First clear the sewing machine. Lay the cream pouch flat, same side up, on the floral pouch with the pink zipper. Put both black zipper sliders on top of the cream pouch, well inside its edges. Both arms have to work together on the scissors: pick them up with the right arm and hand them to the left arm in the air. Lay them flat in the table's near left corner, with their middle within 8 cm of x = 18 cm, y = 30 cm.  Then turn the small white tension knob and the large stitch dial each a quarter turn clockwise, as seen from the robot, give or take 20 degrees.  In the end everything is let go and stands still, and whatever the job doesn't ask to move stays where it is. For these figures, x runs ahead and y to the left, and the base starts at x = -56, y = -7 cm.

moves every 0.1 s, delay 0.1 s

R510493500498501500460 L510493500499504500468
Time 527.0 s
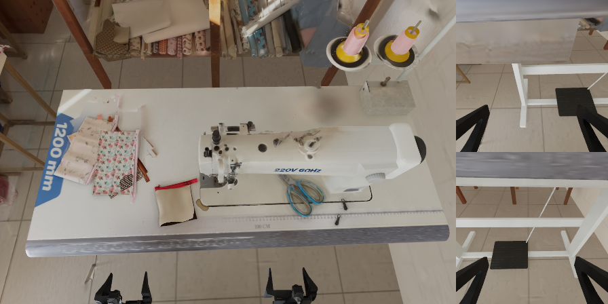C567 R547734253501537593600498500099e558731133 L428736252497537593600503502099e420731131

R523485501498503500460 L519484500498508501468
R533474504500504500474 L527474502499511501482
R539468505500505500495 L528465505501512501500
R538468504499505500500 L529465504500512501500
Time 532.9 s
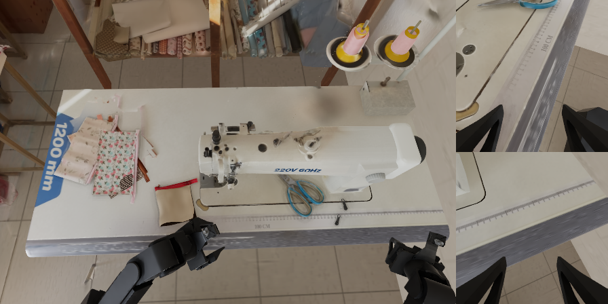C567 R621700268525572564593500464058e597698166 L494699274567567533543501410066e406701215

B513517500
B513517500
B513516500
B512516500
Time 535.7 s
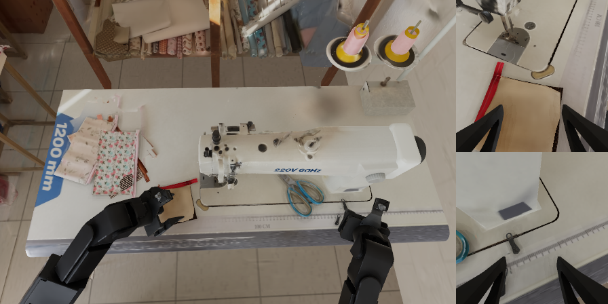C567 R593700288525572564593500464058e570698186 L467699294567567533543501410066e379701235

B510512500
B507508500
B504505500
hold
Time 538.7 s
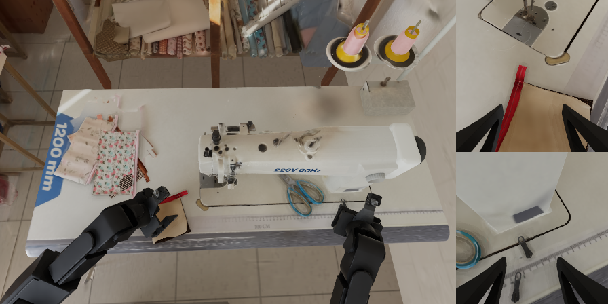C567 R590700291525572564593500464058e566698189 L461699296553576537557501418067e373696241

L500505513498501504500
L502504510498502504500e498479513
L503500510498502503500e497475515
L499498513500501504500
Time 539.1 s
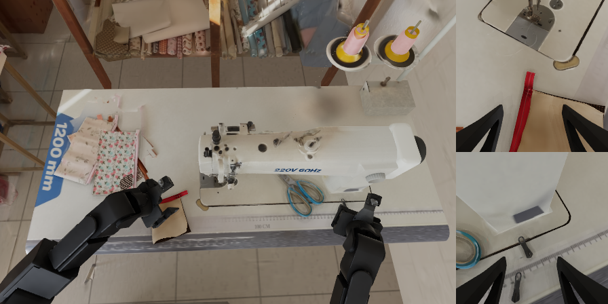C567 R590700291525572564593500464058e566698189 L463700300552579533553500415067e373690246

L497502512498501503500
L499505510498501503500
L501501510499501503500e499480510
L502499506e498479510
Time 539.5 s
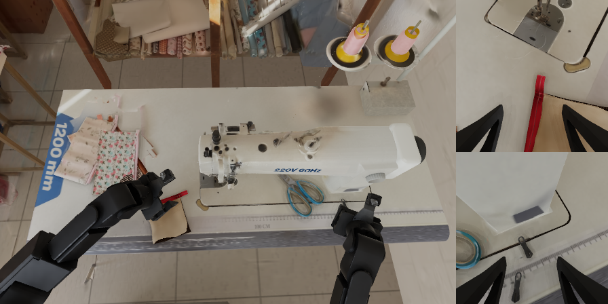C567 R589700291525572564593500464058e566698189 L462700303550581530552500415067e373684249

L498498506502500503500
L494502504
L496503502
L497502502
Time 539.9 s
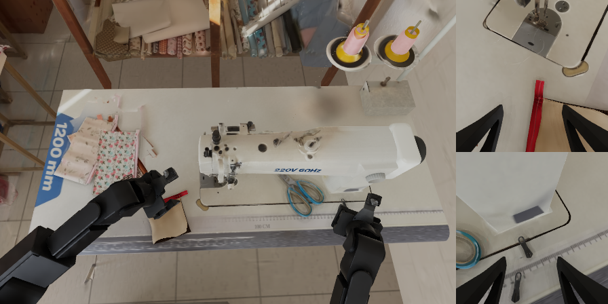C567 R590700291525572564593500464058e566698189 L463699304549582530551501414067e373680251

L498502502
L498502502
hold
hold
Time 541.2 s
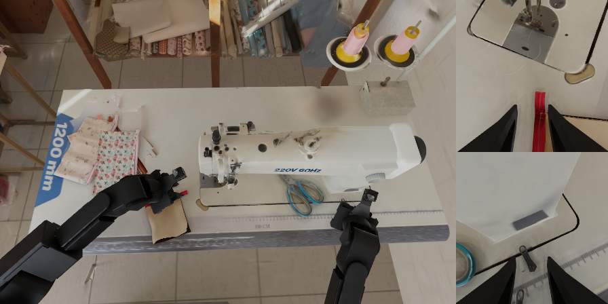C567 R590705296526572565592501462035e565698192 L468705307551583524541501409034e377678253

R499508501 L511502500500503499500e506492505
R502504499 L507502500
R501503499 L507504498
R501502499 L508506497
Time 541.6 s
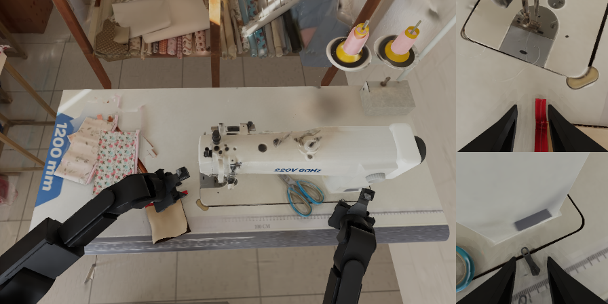C567 R589706296526572564592501462035e565698192 L469706308552582524540502408034e378676254

R500503499 L508508496499502500500
R500502499 L507505496
L506503497
L505503497
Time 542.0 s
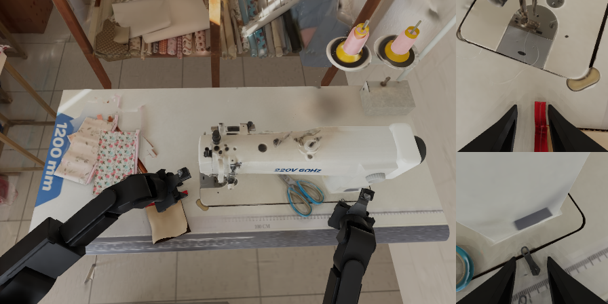C567 R589707296526572564593500462035e565698192 L470707308552582523539501408034e379676254

L505503497
L505503497
L505503497
L505503497
L505503497
L504503497
L503503497
L503503497
L503503497
L503503497
L503503497
L503503497
L503503497
L503503497
L503503497
R500500500499500500465 L503503497500501500465
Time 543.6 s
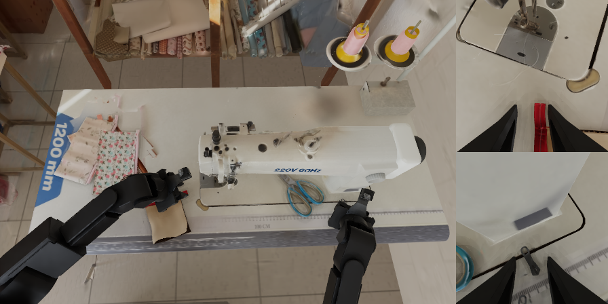C567 R589707296526572564593500462036e565698192 L470707308552582523539501408034e379676254

R500500500499500500465 L503503497500501500465
R502499500500500500480 L500503498500500500480
R502499500500500500491 L497503501500499500491
R500489491500501500491 L495489501500499500492
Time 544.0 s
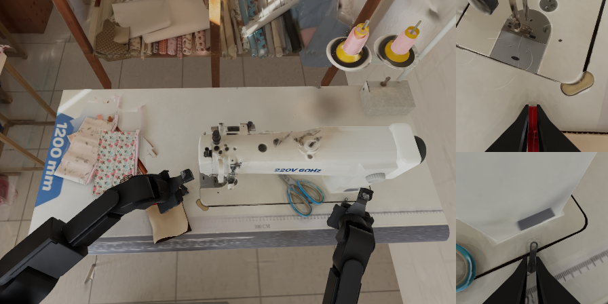C567 R589707296526572564593500463010e565698192 L472707307553582522537501407009e380676255

R497479483500501500491 L494476502500499500492
R487474481501498499491 L486469508500495500492
R478467486504496498491 L478466516502490498492
R468471494505494498491e507494490 L473469520504487497492
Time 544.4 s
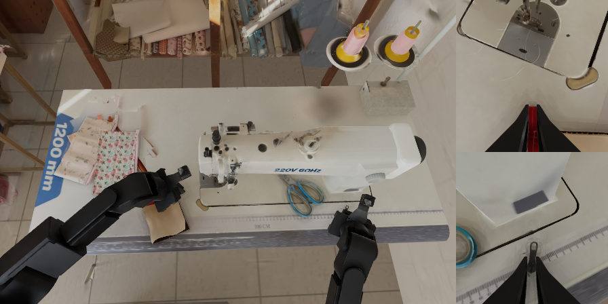C567 R587704290525575561592500462010e566698188 L468705308549584523544499410009e379675255

R462480499504492499491e506493494 L471477519504486498492
R459487500501491497491 L470483518503486499492
R457490502502491499491 L470484517503486498492
R456491502503491499491 L470487517503485499492
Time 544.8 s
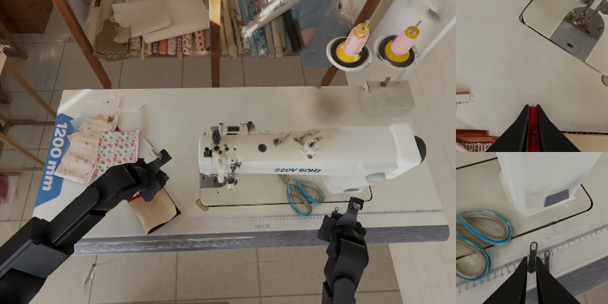C567 R575699288521574564595500468010e568696186 L456701317543583535563500422008e373675254

R455493502503491499491e501497502 L470489516502485499492e485494497
R455492501503491499491e504493503 L472488517502486498492e486492498
R456492500501490498491 L470487518503486499492
R459488501502492498491 L470486519503485500492
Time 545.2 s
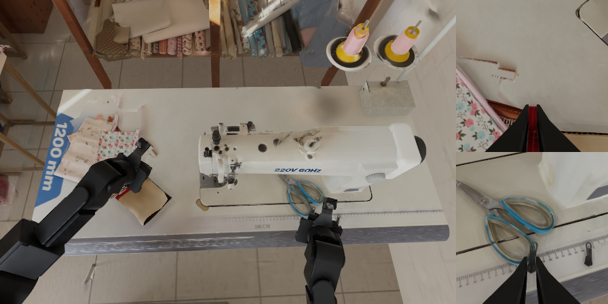C567 R560700288515574565597501477010e567697187 L443701324533583544580500440008e368675252

R457488502503492499491 L470486520503485500492
R455486503505491500491e501494512 L468485521502484499492
R456487502504491500491e504490512 L465485523502483499492
R457488500502491498491 L463485524503483499492
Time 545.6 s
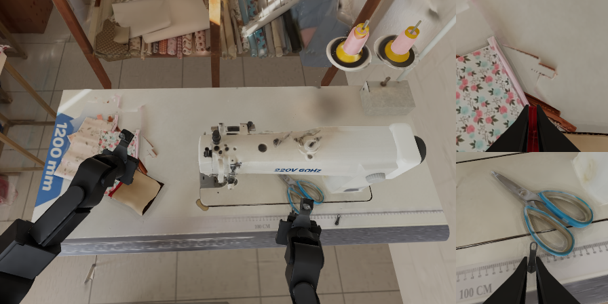C567 R545700288509575566599502485010e566697190 L432701330522583551591501459008e366674252

R459484503504492499491 L464484524503483499492
R456486503504491499491e498495518 L464484524502483500492
R455488502504491500492e499493519 L464484525502483500492
R456488500503490499492 L466483525503483499492
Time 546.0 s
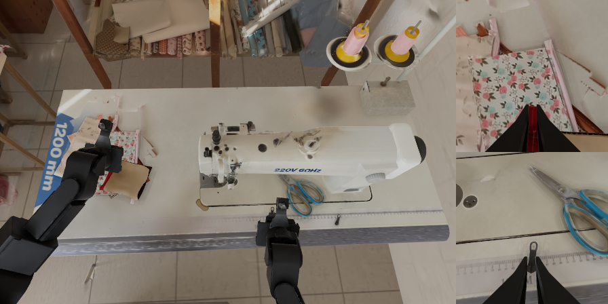C567 R530700288503575566600502494010e565696196 L418701337509583555598502482008e366673252

R460486500504492499492 L467485524502483499492
R472487501504495500492 L483486515502490499492
R471489501503494501492e501489516 L490488512502494499492
R474488501503495500492e504484517 L491491512503494498492e502490504
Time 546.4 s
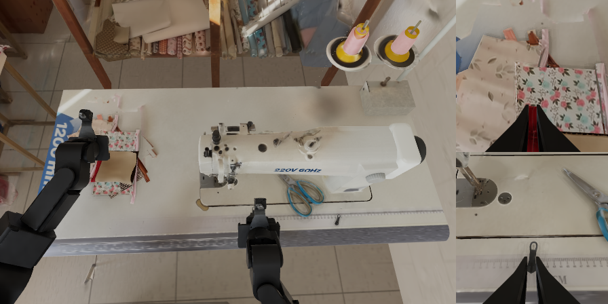C567 R519699288498575567600501501010e563696202 L407700344497583555600502501008e367670253

R473487499503493498492 L488492513502493498492
R482488499504495500492 L493490508501497500492
R483490500503496500492e503489510 L498492506
R482489500503496500492e503486513 L503493504
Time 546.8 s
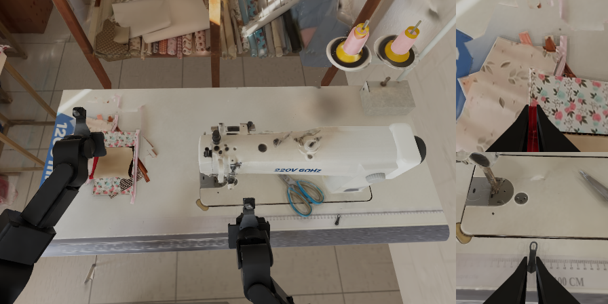C567 R513699288496575567600501505010e564692206 L402702346494583556600502509008e367669254

R482488499503494499492 L503495503
R488489499503496500492 L503496503
R487490499503497500492 L503496503
R486489499503497501492e504485511 L504498502
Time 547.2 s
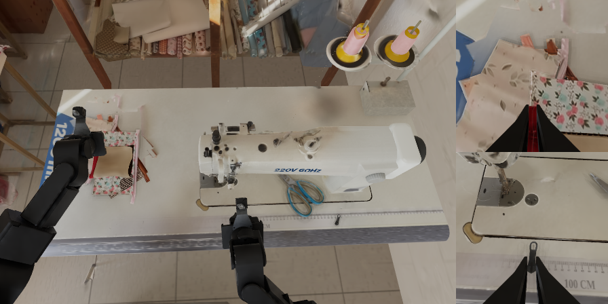C567 R509698288495574567600500508009e564690209 L402702347493582557600502509008e367669254

R485489500503496501492e505482512 L504498501
R488489499502495498492 L504499501
R493490499503498500492 L504498501
R493490499503498500492 L503496501
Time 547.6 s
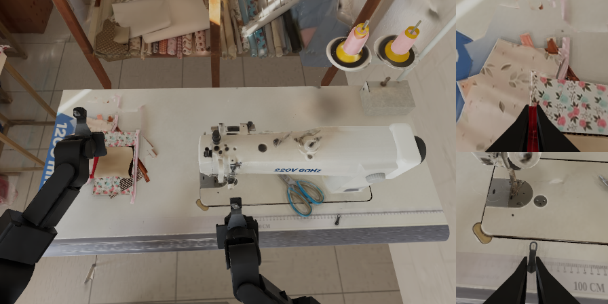C567 R505698288493574567600500510009e564686212 L402703347493582557600502509008e368669254

R494491499503498500492 L504495501
R494490499503498500492 L504495501
R495490499502498500492 L504495501
R495490499503498500492 L504495501
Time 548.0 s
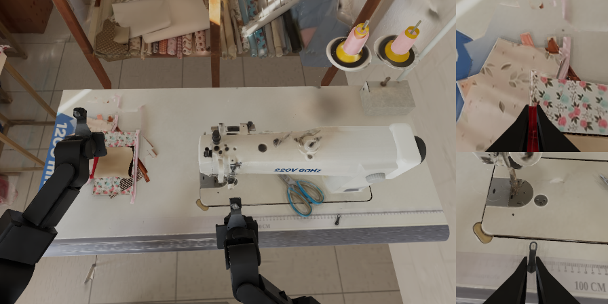C567 R505698288493574567600501510009e564686212 L402703347493582557600502509008e368670254

R496492500503498500492 L503495501
R498495500 L502496501
R500498500 L502496501
L501497501
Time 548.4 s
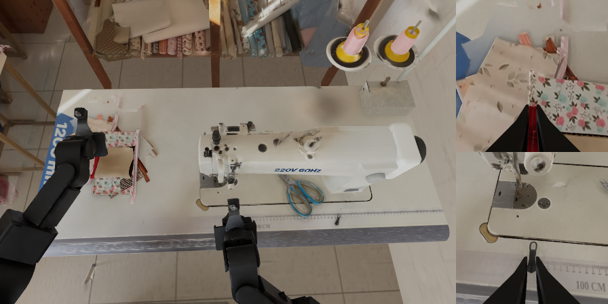C567 R504696288492573568599500512009e564686213 L402703347494582557600502509008e368670254

L501497501
L501497501
L500497501
L500497501
L500497501
L500497501
L500498500
hold
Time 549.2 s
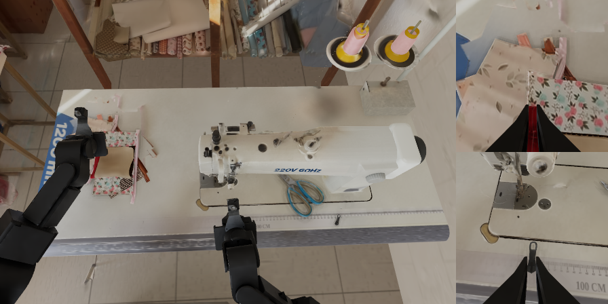C567 R504696288492573568599500512009e564686213 L402703347494582557600502508008e368669254

hold
hold
R486499500500498500492 L499500500500500500540
R473499500500496500492 L500500500500500500540
R461498500500493501492 L500487497500500500540
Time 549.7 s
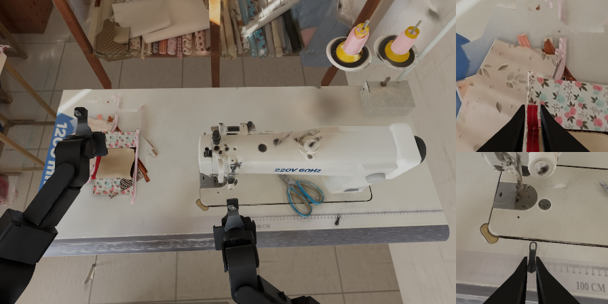C567 R502696288492572568599500513009e563686214 L403703347494582557600502508027e368669254

R459498500500493501492e484494528 L500474493500501500524
R462497503500493500492e485489529 L502468485504509499511
R462496505501492499492 L500472477506515499500
R461500508500493501492 L497486468504517498500
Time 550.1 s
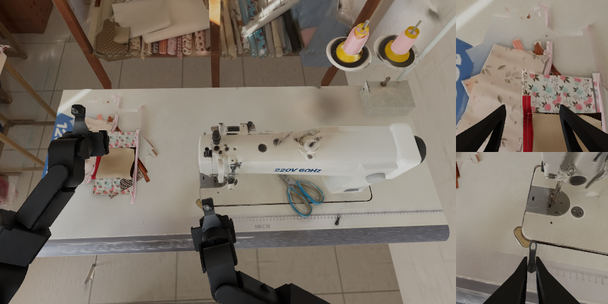C567 R487695288485572568598500522009e557685224 L404694344500581558600500501061e363668253

R463504511498494500492 L501498464503518498500
R469503517499495499492e480488527 L503500463503519498500
R469501519500495499492e481485527 L503496464503519498500
R471503519499495498492 L500493465504518498500
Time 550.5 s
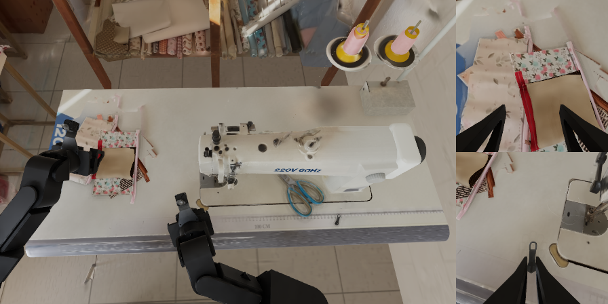C567 R472694292477571566595501532009e548685233 L405691331518579559597497474061e349671244

R468504520499495500492 L500495465504519498500
R469506520498495499492 L500497464504518498500
R471504522498495499492e478489520 L499497464503517498500
R471503523498495499492e478488520 L500497464503518498500
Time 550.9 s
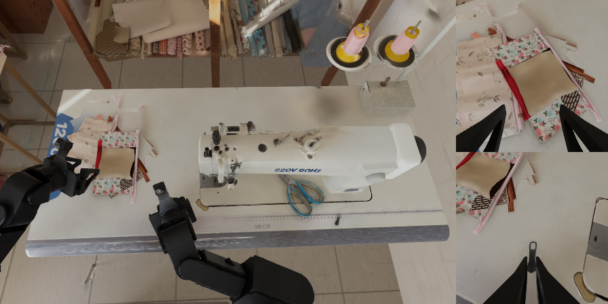C567 R459695298471572564591501540009e539683241 L407688318537574556586495449061e338673235

R473502523499496498492 L499497465504518498500
R471504522499496500492 L498498465503517499500
R470505522499496500492 L497498465503517499500
R472505522498496499492 L499497465503518498500
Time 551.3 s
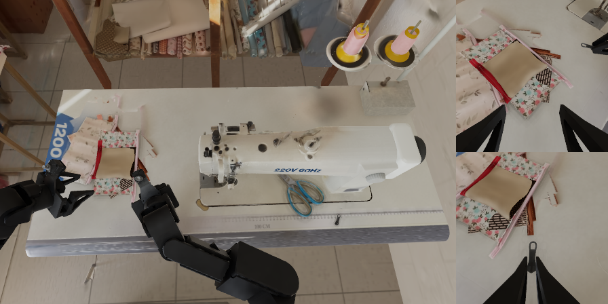C567 R447694306466571561587500548009e530680247 L408685304555570547568495427061e330672227

R472504522498496499492 L498499466502517499500
R473503523499496499492 L498499467502517499500
R472504523498496499492 L499498466503517498500
R472505523498496499492 L498498466503517499500
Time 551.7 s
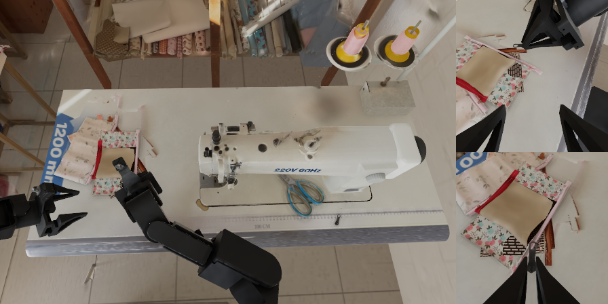C567 R434695313460571558583500556009e520678252 L409682291568565533546497411061e324670221

R472505523499496499492 L499499465502517499500
R474505522498496499492 L499499471502514499500
R478505520498497499492 L498501476501511499500
R486504517 L499502483500508500500
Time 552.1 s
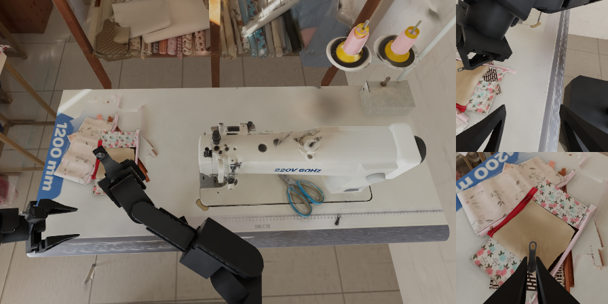C567 R422695321455571554577500564009e510674256 L409680279576562519524501403061e321669217

R490508513498500498492 L499503491500503501500
R491510511 L499504495e500504497
R492509511499500499492 L498504496e500504497
R493507508 L500504496
